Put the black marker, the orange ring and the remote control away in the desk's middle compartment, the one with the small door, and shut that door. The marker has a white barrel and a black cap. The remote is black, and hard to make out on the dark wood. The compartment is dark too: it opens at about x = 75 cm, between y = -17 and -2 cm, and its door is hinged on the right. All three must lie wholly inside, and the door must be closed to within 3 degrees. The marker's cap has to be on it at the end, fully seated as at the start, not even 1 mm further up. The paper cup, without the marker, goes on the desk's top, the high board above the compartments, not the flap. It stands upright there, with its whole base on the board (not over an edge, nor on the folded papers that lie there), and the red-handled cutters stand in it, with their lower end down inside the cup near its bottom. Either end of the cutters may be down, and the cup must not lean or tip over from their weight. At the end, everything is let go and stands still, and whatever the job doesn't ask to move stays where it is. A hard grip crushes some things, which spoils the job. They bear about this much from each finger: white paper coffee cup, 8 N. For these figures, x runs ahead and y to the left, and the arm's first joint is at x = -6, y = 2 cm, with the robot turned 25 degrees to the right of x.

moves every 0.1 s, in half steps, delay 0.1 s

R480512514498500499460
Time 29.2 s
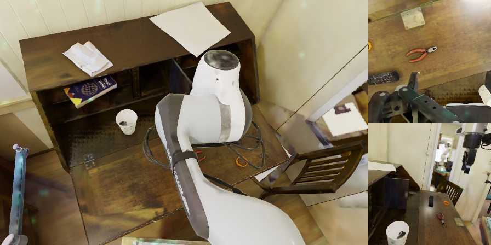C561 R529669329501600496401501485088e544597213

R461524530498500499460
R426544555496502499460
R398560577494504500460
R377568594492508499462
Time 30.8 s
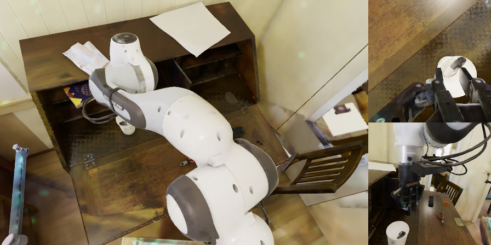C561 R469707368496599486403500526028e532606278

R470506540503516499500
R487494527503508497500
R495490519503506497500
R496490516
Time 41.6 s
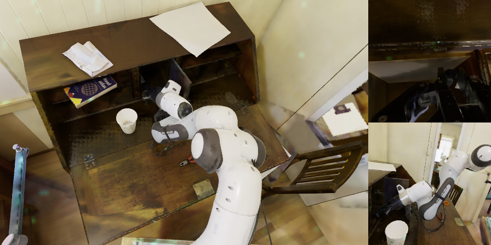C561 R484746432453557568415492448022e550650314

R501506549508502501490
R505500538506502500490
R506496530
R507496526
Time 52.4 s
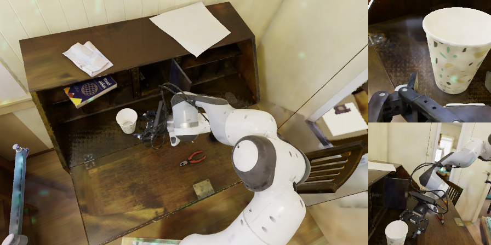C561 R472743375410543510511500599089e569628299

R453514527
R456510526
R468508522
R480504520
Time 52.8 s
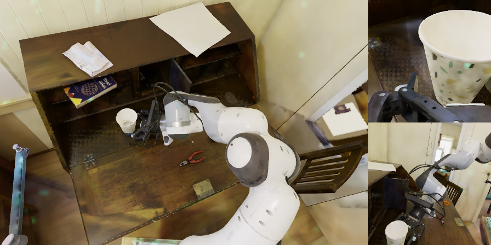C561 R465745376410543510512501599089e567631303

R491502518
R495500518
R498500516
R498500516
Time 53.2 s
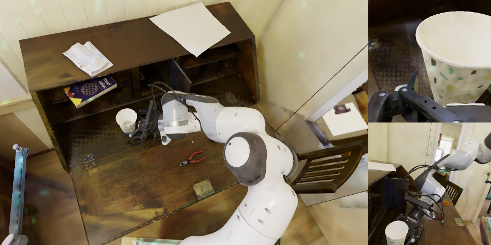C561 R463745377410543510512500599089e566632304

R497502514
R496504509
R497504503
hold
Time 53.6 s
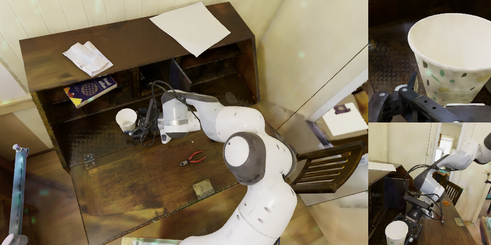C561 R463745379410542511512500599089e566633304

hold
hold
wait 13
R501498498500500500491
R501498498500500500491
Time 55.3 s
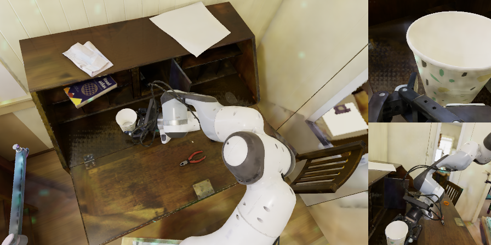C561 R463745379410543511512500599088e565633304

R501498498500500500492
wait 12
R502486501
R502472501
R503460499
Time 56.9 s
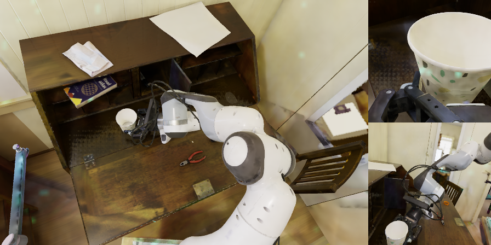C561 R463745379410543511512500599079e565633304

R501452498
R501450496
R502450494
R504446495
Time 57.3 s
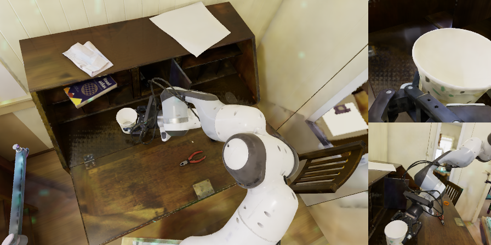C561 R463739379410543512512499599079e564629302

R504440495
R511416500
R516394504
R529368515
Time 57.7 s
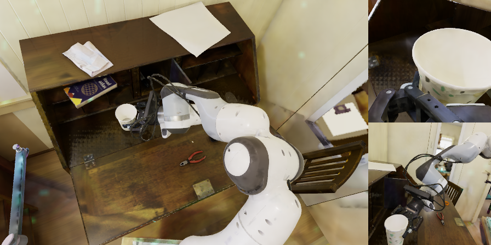C561 R463730379410542511512499599079e563623297

R541354522
R551348530
R557348535497500497500
R555350547497502497500
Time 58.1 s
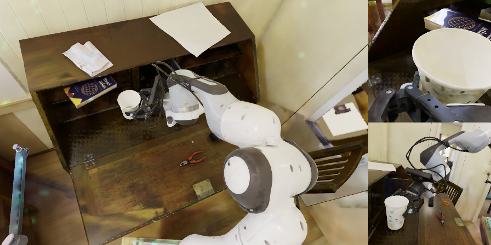C561 R468709384410541512513499599079e560612287

R553350558497504497500
R545354573499506497500
R539358583499508497500
R528368601498512499500
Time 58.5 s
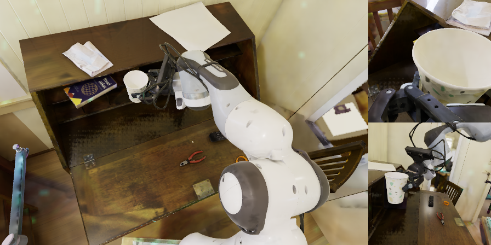C561 R474686392410542515516498599079e556606278

R521378615496514500500
R510404638496516500500
R502428659497516503500
R495466671497516503500
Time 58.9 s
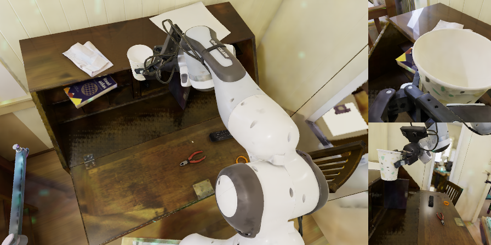C561 R477667405413544522523498597079e555606279

R491498681498518506500
R493524664497516507500
R494534645497514507500
R499534609498510506500
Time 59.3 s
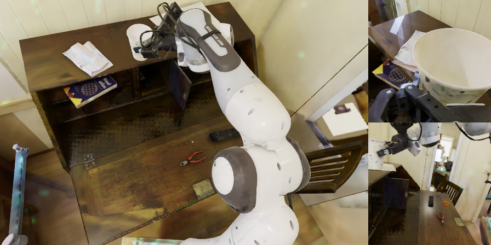C561 R475662423414544527529498596079e555613289

R506526579499508504500
R508518557499506502500
R511514545499506502500
R511516538
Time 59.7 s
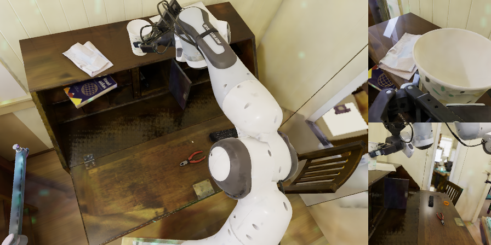C561 R474663430414542528530499595079e554620296

R510518536
R509520531
R505516526
R503508516
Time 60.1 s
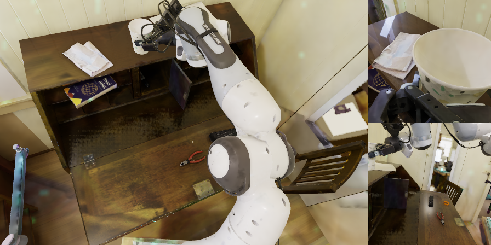C561 R475665433414542529532500595079e554622298

R502500507
R500494500
R501492496
R500494494
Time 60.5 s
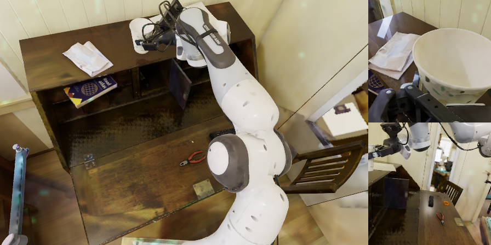C561 R476666435414541530533500595079e555624300

R500498494
R501500492
R501500492
R501500492
R501500492
R501502492
R501504492
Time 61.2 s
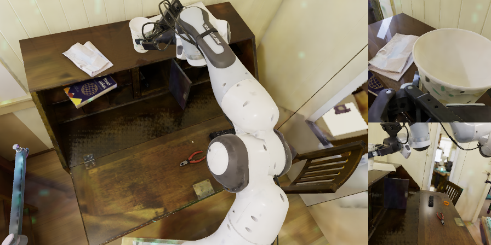C561 R476665436414541530533499595079e554624300

R502504494
R504504495
R505502498
R504502500
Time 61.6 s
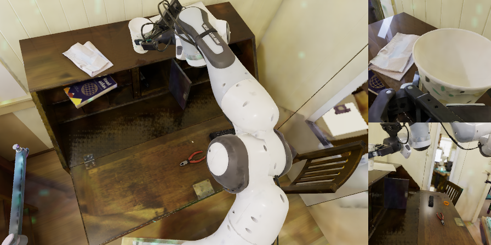C561 R475665435414542530532500595079e554623299

R504500500
hold
hold
hold
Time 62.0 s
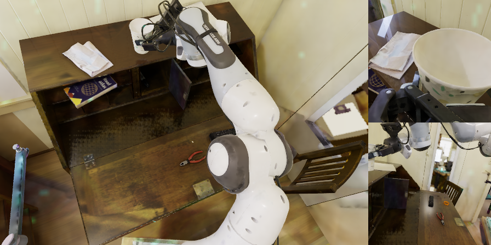C561 R476665435414542530533500595079e554623299

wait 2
R487512506
R475524510
R470538512
R464548516
R472552517
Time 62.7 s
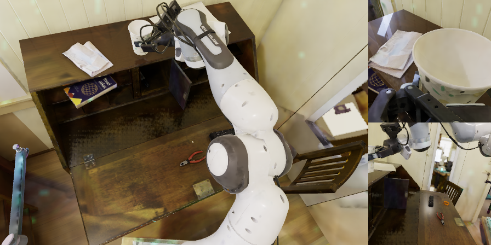C561 R474668434415543530533500594079e554623299

R480550518
R489548517
R492544516
R492542514
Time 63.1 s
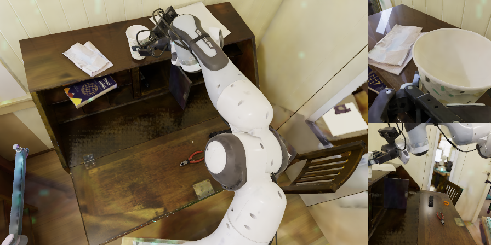C561 R472675435415543529533502594079e554625301

R491542514
R491530514
R491520514
R491510514
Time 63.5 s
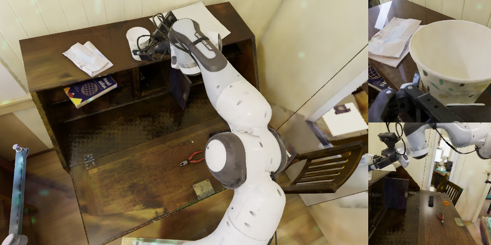C561 R473679435415544529533501594080e554627302

R489506513
R489504513
R491506514
R493504512
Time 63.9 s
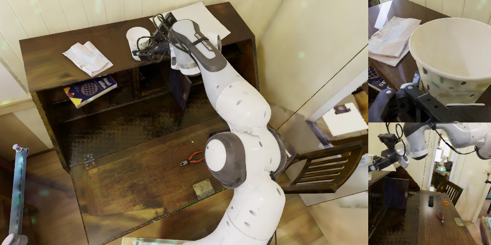C561 R472680435415543529533500594080e554627303

R496500511
R498496510
R500494506
R501494503
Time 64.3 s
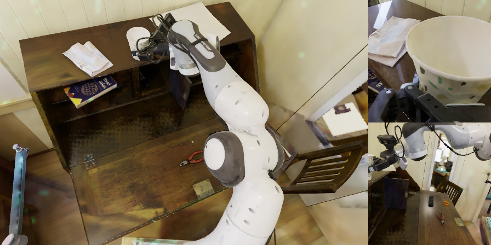C561 R471681436414542530533500595080e553629304

hold
hold
hold
R500502496
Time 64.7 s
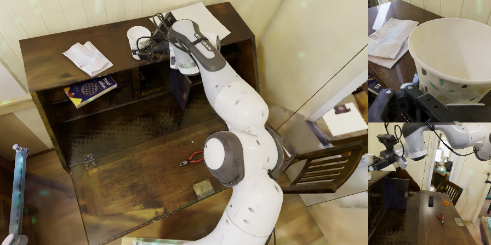C561 R471680437414542530533499594080e553629304

R500502496
R500502496498500499509
R500502496498500499509
R500502496498500499508
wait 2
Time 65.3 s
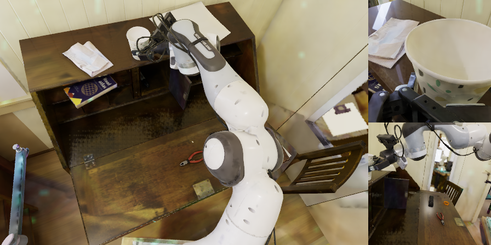C561 R471680437414542530533499594089e553629304

hold
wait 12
R508500495
R515500493
R523502490
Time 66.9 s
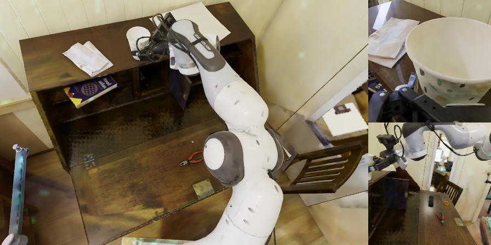C561 R471681437414542530533500594089e553629304

R528502489
R535498486
R541496481
R564482473
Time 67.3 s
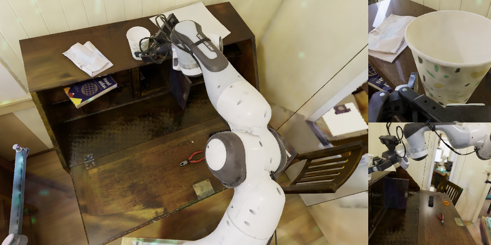C561 R475681436415543530534501594089e555627302

R582470465
R602470445500496489500
R613476427498494478500
R603500404496492454500
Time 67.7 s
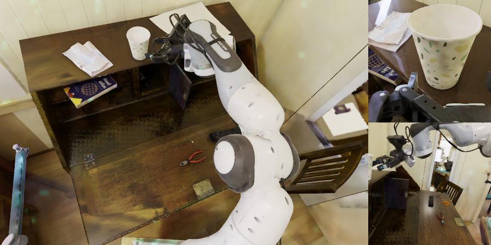C561 R487678432415544529534502594089e558622298

R590526387493492435500
R571546375492490420500
R560558371492490414500
R557568372494486410500
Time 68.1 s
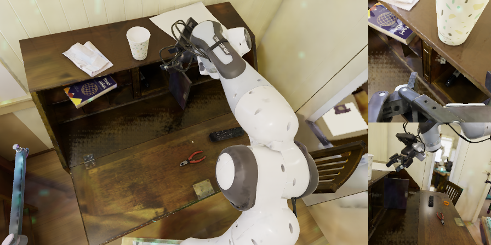C561 R502681418431568524529496596089e556611286

R558576376495484411500
R564584381497482411500
R567592386499480412500
R575598394500476415500
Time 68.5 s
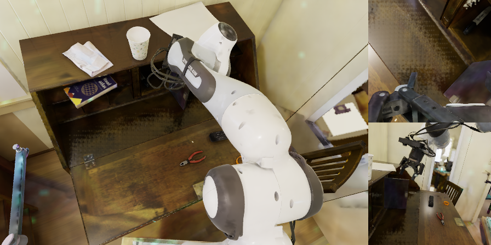C561 R512692400468593515518490598089e548603275

R577602399501472417500
R590602408501468419500
R600600418501464423500
R608596430502462428500
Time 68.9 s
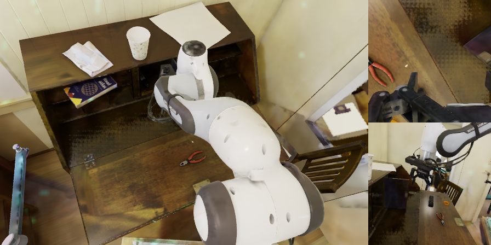C561 R528707384510599510503490599089e544600268

R611592437500460432500
R605584448502462439500
R598578456502462445500
R571562471503466458500
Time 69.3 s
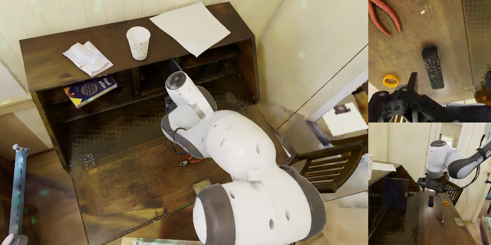C561 R551721373545588512486494599089e544599267

R547552484503470469500
R509536499502476484500
R483524511500480494500
R466518517499482502500
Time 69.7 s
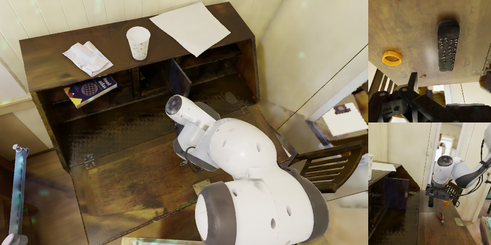C561 R564726367560578517477496597089e545599267

R460516521499484504500
R462516520499484504500
R462514520499486504500
R468514516499488504500
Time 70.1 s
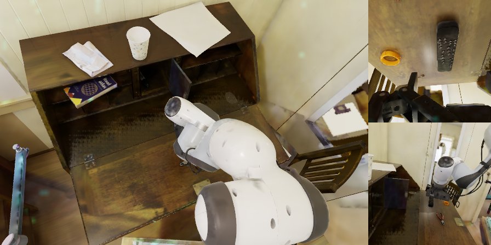C561 R562726368559578519475496597089e545599267

R479514511497490501500
R490510509497494501500
R497506507
R500500506
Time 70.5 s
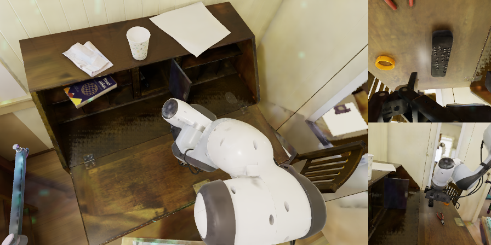C561 R559728369557579521471496596089e545600268

R502496507
R502496505
R503498503
hold
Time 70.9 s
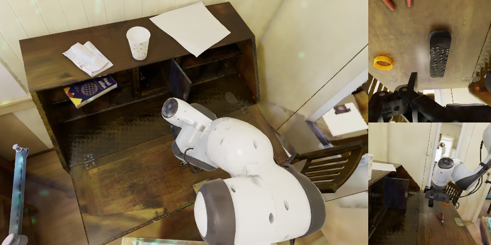C561 R559728370557579521470496595089e545600268

hold
hold
hold
hold
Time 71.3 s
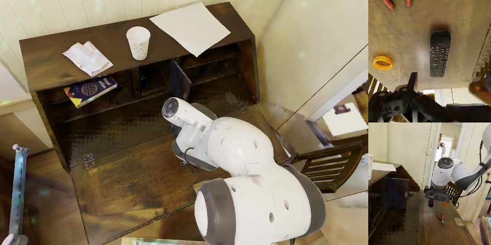C561 R559728370557579521470496595089e545600268

hold
hold
R506522500502500494490
R514544503502500490490
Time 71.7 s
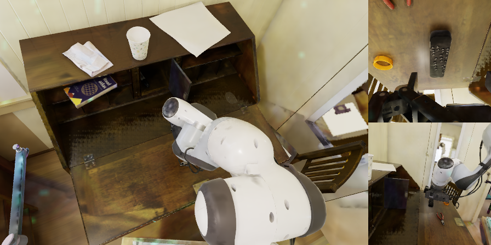C561 R559728370557579521470496595088e545600269

R523570507506502485492
R531590508506504483500
R534592513506504483500
R533588515506504483500
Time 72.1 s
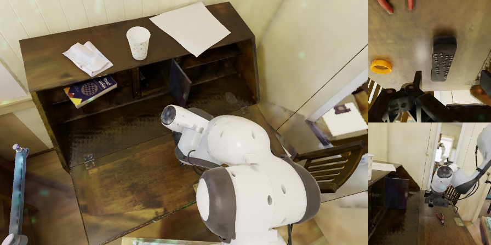C561 R562737370561576522469497595078e546603275

R527568519507504488500
R521550519507504492500
R519536518507502494500
R520526516507502494500
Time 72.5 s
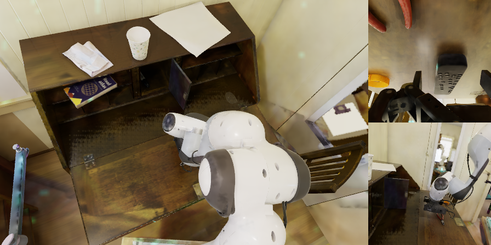C561 R567749371564573522470498595079e549609285

R520524514507502494500
R519526512506502496500
R513518511506502496500
R505512508506500496500
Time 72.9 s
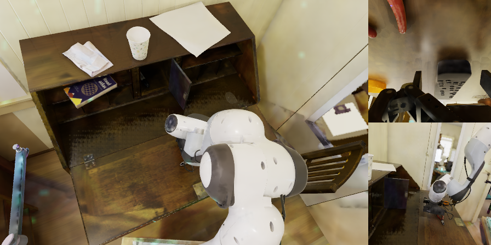C561 R570753372565573521471498596079e550612288

R502504507506500496500
R500500506506500496500
R499496504505500498500
R499496504505500498500
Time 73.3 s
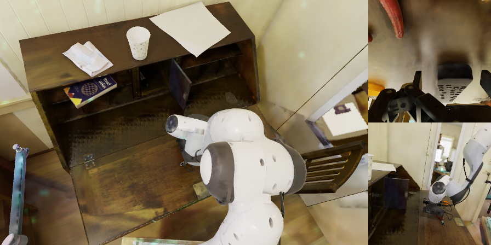C561 R570754372565572521471498596079e550613290

R499496504
hold
hold
hold
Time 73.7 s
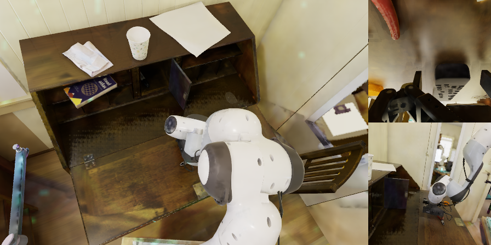C561 R570754373566571523470497595079e549613290

hold
hold
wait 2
R501498498500500500460
R501498498500500500460
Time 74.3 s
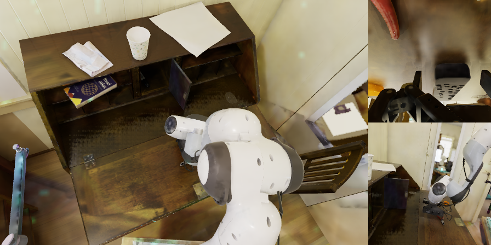C561 R570754373566571523471497596078e549613290

R501498498500500500460
R501498498500500500460
R501498498500500500460
R501498498500500500460
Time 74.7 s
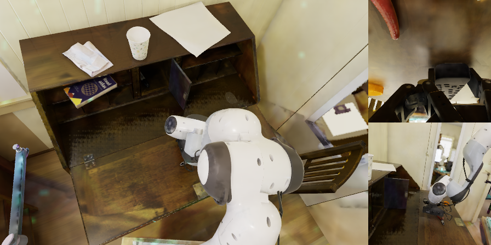C561 R570754373566571523471497596045e549613290

R501498498500500500460
R501498498500500500460
R501498498500500500460
hold
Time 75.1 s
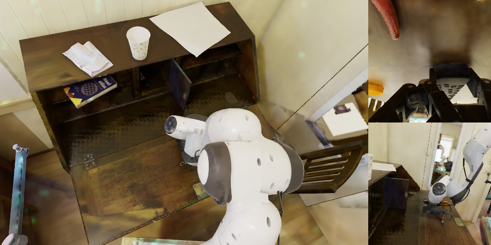C561 R570754373566571523471497596044e549613290

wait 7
R489476494
R478452490
R451422477495484507490
R426400463489468511490
R399390445482448519490
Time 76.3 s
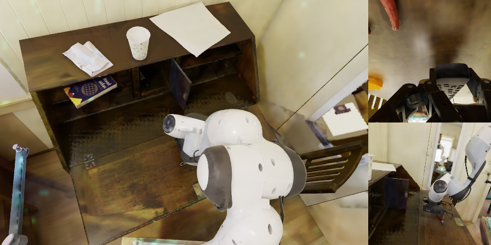C561 R566748373565572525467496594044e548609285

R385386431478434524490
R377394419476428525490
R370400414477426526490
R369416429478424524490
